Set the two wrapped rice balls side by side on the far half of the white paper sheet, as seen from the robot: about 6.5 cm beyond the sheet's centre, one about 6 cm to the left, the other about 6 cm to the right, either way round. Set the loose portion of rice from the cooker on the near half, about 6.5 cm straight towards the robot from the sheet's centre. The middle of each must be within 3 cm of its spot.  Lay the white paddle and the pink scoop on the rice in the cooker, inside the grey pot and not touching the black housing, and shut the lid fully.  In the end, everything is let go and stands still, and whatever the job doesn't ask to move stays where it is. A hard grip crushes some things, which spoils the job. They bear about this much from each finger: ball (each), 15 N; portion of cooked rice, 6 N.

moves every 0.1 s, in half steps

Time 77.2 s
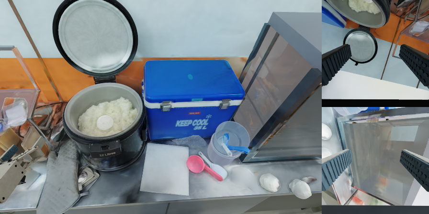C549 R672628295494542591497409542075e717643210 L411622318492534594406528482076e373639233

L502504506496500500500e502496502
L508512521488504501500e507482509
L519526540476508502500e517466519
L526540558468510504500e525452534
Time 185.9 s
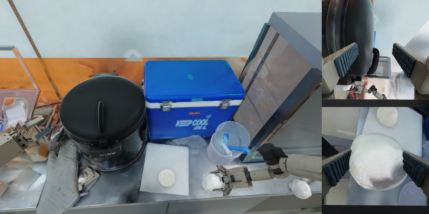C549 R568727329439578516488471595067e631608291 L398648352560505580498400507058e382618241

R419502568515504511500e479536538
R398500580517508515500e475546544
R381500587515512517500e468558550
R371500588513516519500e466570552
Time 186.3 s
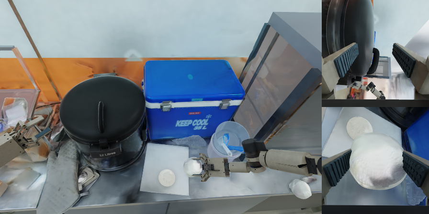C549 R545726347433568530499458591067e625618301 L398648352560505580498400507058e382618241

R369500584508520521500e464578549
R378504579502524520500e462586545
R388512568496526520500e465590539
R401520557487530517500e465594533
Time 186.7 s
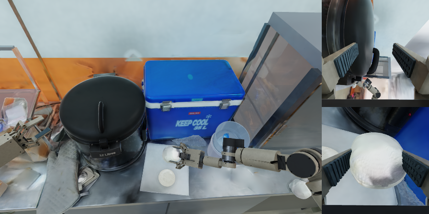C549 R520727365431558544523459588067e617636310 L398648352560505580498400507058e382618241

R418530546479532516500e466594523
R433536533473530516500e469590516
R448544520469526512500e473586510
R459546511469522512500e476576504
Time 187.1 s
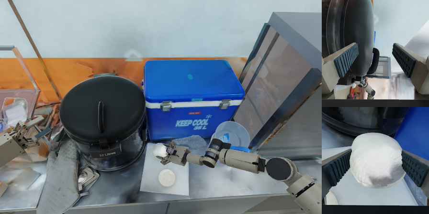C549 R507735372435560547546481587067e611655313 L398648352560505580498400507058e382618241

R470544504469518512500e480566498
R480538498473516510500e484550495
R486530497479512506500e486536495
R492518497488506503500e492522495
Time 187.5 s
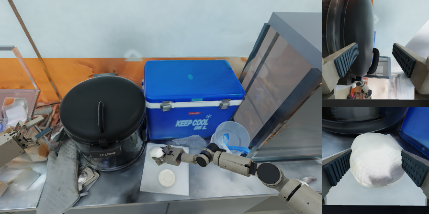C549 R503742372436564543555499584067e608665313 L398648352560505580498400507058e382618241

R496506498e498508498
hold
hold
hold
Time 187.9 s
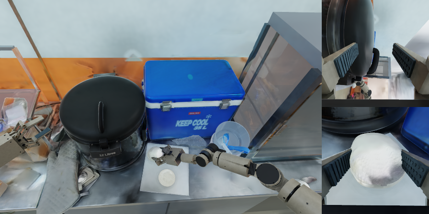C549 R503743372436565542555500583067e608666313 L398648352560505580498400507058e382618241

hold
R500504500
R500510500
R500510500502498500500
R500508500
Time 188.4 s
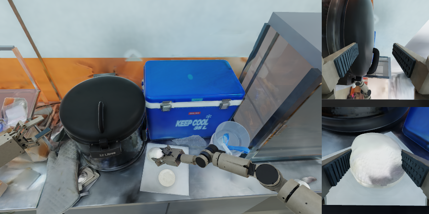C549 R503744371436564542555500584067e608667313 L398648352560505580498400507058e382618241

R500506500500500500514
R500502500500500500509
R500500500500500500507
hold
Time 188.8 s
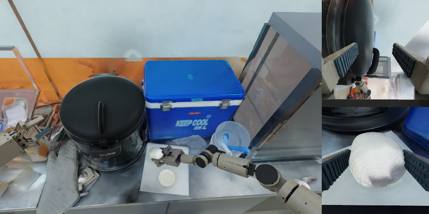C549 R503745372436564542555500584074e608668313 L398648352560505580498400507058e382618241

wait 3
R500498500
R500494500
R500492500
R500492500
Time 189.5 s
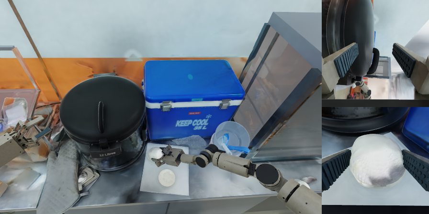C549 R503744371436564542555500584075e608667313 L398648352560505580498400507058e382618241

R500492502
R500490502
R500488500
R500486500
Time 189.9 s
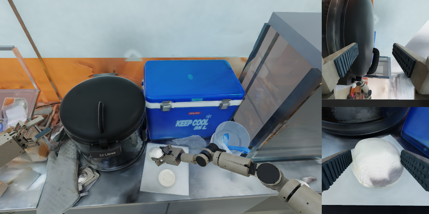C549 R502741372436564542555500584075e608665313 L398648352560505580498400507058e382618241

R500492500
hold
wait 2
R504488498
R506476496
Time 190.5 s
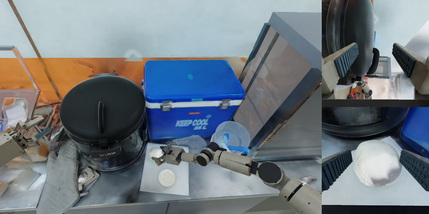C549 R503739371436564542555500584075e608663313 L398648352560505580498400507058e382618241

R508472499
R506474498
R504486500
hold
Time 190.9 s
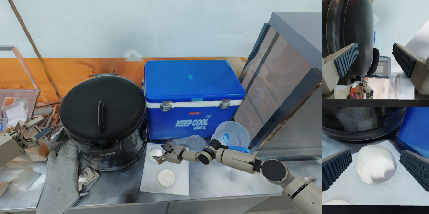C549 R504735371436564542555500584075e610658313 L398648352560505580498400507058e382618241

hold
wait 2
R500496498502498500500e500496500
R504490496510494495500e502482498
R511482493523486488500e504466496
